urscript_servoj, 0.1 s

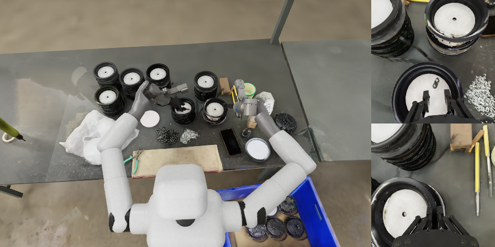R joints 84 55 -84 -83 124 45 -30, 608 -254 115, 58 25 -77, 9 -96 -25, 9. L joints -93 16 98 -45 -58 30 -57, 608 -12 123, 16 -63 -76, -97 -24 -1, 27. Camera -116 -9 1202, 49 -1 -87, -4 -100 -2
servoj([1.4679, 0.9610, -1.4721, -1.4425, 2.1595, 0.7835, -0.5184]) # right
rq_move(224) # right
servoj([-1.6252, 0.2846, 1.7024, -0.7870, -1.0055, 0.5269, -0.9870]) # left
rq_move(161) # left

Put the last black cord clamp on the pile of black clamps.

rq_move(255) # right
servoj([-1.6246, 0.2837, 1.7068, -0.7790, -1.0019, 0.5232, -0.9921]) # left
rq_move(159) # left
